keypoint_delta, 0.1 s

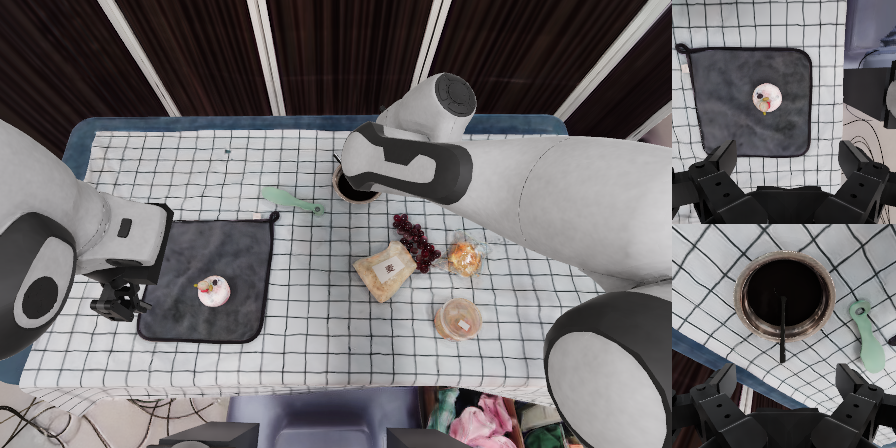R 63 686 464, -33 90 30, -69 -1 -72, 85. L -274 533 142, 0 100 -2, -4 -2 -100, 85. Camera 842, 1 92 39, 100 -1 0

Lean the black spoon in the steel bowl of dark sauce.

R501499499503499503497500496
